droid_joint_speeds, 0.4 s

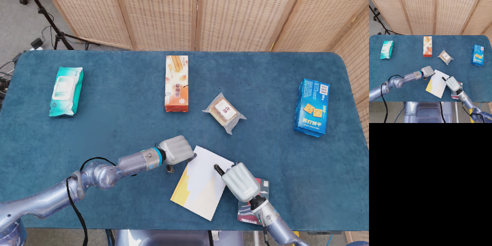R joints 28 -102 -6 -61 -96 79 -27, 366 -159 29, 23 46 -86, 56 66 50, 62, tips -31 82 128, -46 134 146, -40 75 88, -58 70 83, -71 71 70. L joints -54 -103 -44 -67 70 -10 43, 394 -8 20, -35 -11 -93, 53 -84 -10, 53, tips 4 87 127, 20 134 147, 25 77 92, 37 78 76, 51 81 62. Camera 221 -24 843, 37 0 -93, 2 -100 0

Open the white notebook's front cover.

[-0.09, -0.12, -0.01, 0.28, -0.10, 0.25, 0.27, 0.54, 0.001, 0.004, -0.004, 0.000, -0.010, -0.001, 0.000, 0.000, 0.000, 0.000, 0.000, 0.000, 0.000, 0.000, 0.000, 0.00, 0.01, 0.01, -0.01, 0.00, 0.01, -0.01, 0.51, 0.000, 0.000, 0.000, 0.000, 0.000, 0.000, 0.000, 0.000, 0.000, 0.000, 0.000, 0.000, 0.000, 0.000, 0.000]
